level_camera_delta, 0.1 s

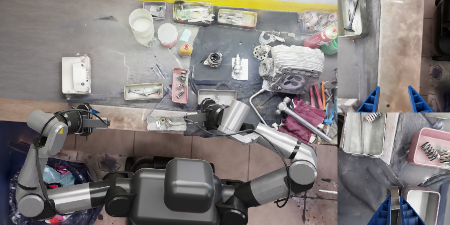R 135 1305 63, -30 94 14, -13 -19 97, 11. L -293 1271 36, 38 91 13, -1 15 -99, 35. Camera 1403, 0 100 5, 100 0 0

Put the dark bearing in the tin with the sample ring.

R554501529512494503489 L549509499505521511485
